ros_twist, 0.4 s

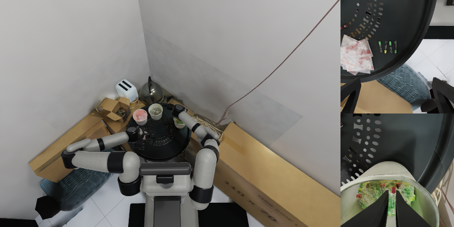R 524 -70 62, 9 8 -99, 85 -52 4, 9. L 299 186 164, 0 1 -100, -100 -2 0, 89. Camera -172 -37 1305, 51 3 -86, 1 -100 -2

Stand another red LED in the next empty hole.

right_twist: {linear: {x: 0.003, y: 0.003, z: -0.021}, angular: {x: 0.00, y: 0.00, z: 0.00}}
right_gripper: {position: 0.009}
left_twist: {linear: {x: 0.000, y: 0.000, z: 0.000}, angular: {x: 0.00, y: 0.00, z: 0.00}}
left_gripper: {position: 0.089}
